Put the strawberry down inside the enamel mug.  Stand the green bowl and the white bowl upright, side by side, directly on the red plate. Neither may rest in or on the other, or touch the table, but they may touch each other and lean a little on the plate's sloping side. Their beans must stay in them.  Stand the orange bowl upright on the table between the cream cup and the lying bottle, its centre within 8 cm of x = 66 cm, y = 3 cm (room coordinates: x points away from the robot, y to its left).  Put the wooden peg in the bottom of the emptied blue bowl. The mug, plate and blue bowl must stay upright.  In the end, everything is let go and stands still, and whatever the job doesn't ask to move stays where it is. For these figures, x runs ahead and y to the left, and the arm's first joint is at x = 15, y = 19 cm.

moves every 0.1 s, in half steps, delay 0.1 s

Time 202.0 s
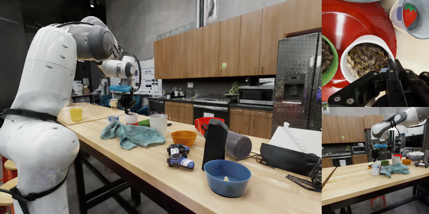C508 R443551508489599503411489544006e436467387

R510542487
R508530486
R508522486
R506514487
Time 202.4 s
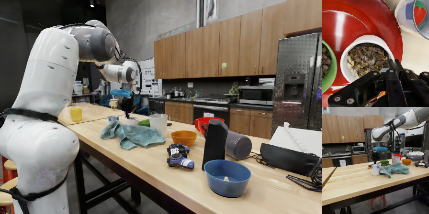C508 R444557508489599503411489544006e437468388

R506510487
R506506487
R506506487
R506506487501496498518
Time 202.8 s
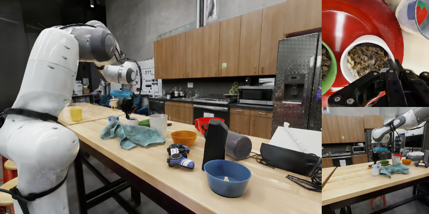C508 R444558508489599503411489544006e437468388

R506506487501496498518
R506504487501496498517
R504504486501496498508
R501502487
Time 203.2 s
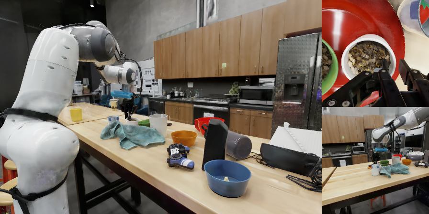C508 R444559507490599504411489544024e437468388

R500500491
R498498495
hold
hold
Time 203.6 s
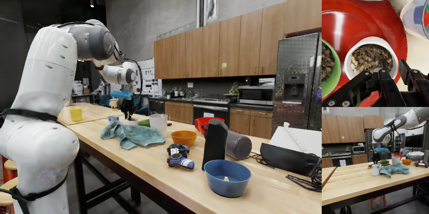C508 R445559506490599504410490542024e436467387

hold
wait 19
R499482502
R499466502
R497426497498500499540
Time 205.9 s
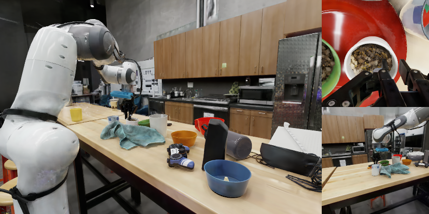C508 R445558506490599505410489543024e436467386

R494392489496500500540
R489368475496500500540
R484354467496500498540
R482370461496500498540
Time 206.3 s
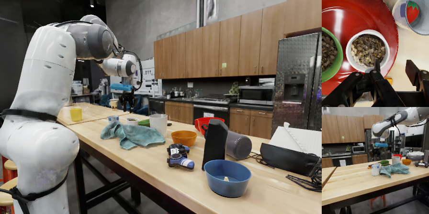C508 R444542507490599505410488543053e435465385

R481388459496500498536
R485422465496500500527
R490448469494502499519
R494474475494502499510
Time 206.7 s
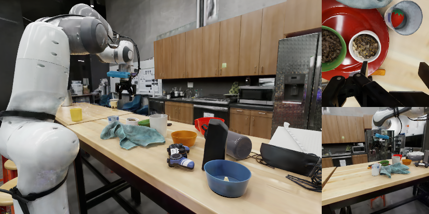C508 R442529505490599506410488542082e433463381

R496488480494502499500
R496496480
R497496483
R497496483
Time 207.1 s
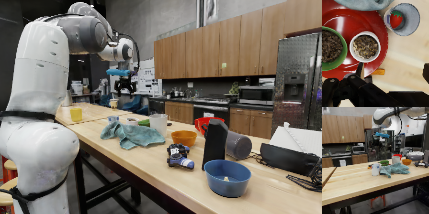C508 R442527504490599506410488542088e432463381

R497496483
R498496486
R498494490
R499494493
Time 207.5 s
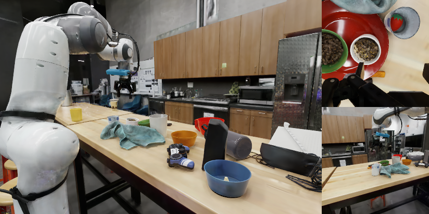C508 R442527503489599504410489542088e432463381

R500496496
R502498496
hold
R503502497
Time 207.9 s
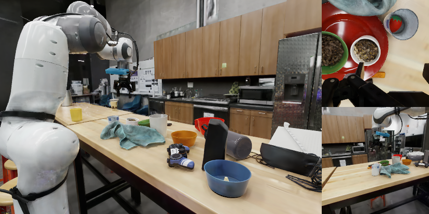C508 R441526502490599503410489543088e432463380

R503504497
R503504497
R503504499
R503504499
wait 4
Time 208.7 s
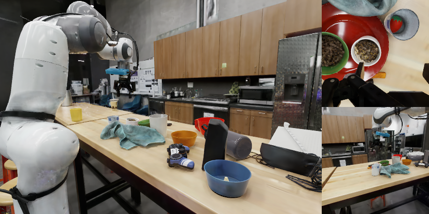C508 R442526502490599503410489543088e432463380

hold
hold
hold
hold
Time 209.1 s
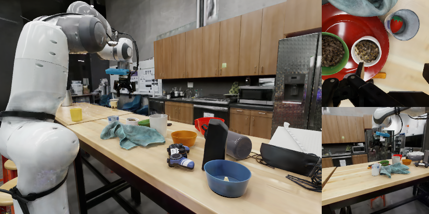C508 R442526502490599503410490543088e432463380

hold
hold
hold
hold
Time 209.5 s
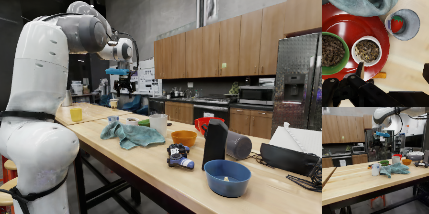C508 R442526502490599503410490543088e432463380

hold
hold
hold
hold
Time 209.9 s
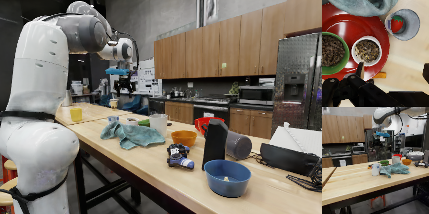C508 R442526502490599503410490543088e432463380

done
